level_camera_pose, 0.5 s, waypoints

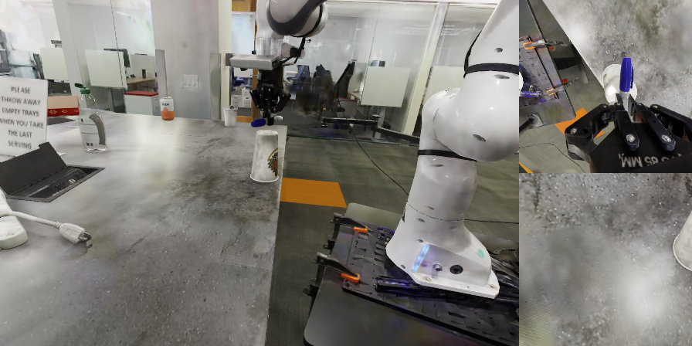R 35 174 801, 1 100 -1, -76 1 65, 15. Camera 358, 2 39 92, 100 -5 0
R509544450501600499424501565015

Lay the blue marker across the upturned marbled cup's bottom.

R509548451501600499423501564000
